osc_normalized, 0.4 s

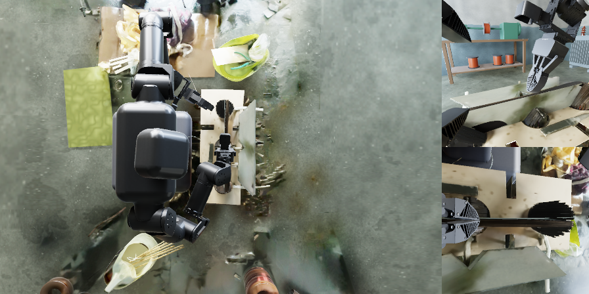R 279 36 102, 2 39 -92, 100 -1 2, 0. L 216 203 189, 81 -49 -31, -26 16 -95, 94. Camera 213 11 1996, 2 1 -100, 100 1 2

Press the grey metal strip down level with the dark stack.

[-0.011, 0.010, 0.002, 0.001, -0.005, -0.002, 1.00, 0.000, 0.000, 0.000, 0.000, 0.000, 0.000, -1.00]
